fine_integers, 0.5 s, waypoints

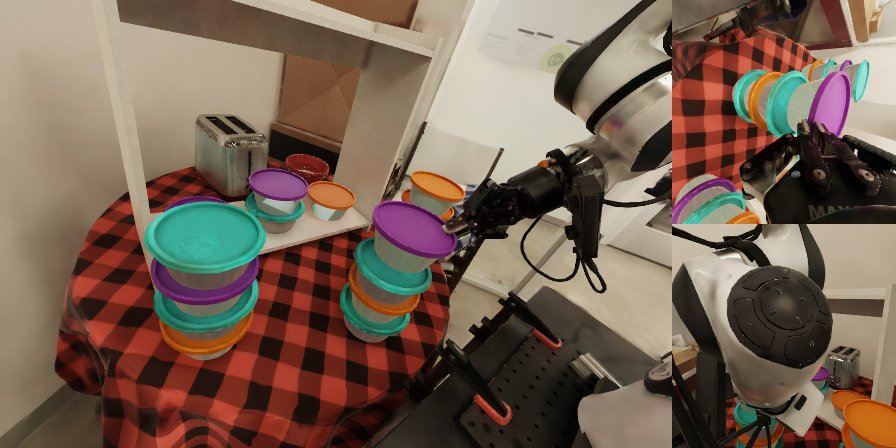R 329 -28 262, 37 65 -66, 33 58 75, 10. Camera 178 415 494, 57 -61 -56, -59 -77 24
32864,-2806,26231,6855,26031,11685,1043

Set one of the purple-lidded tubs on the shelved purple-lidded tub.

34772,-1480,26605,6801,26084,11677,7
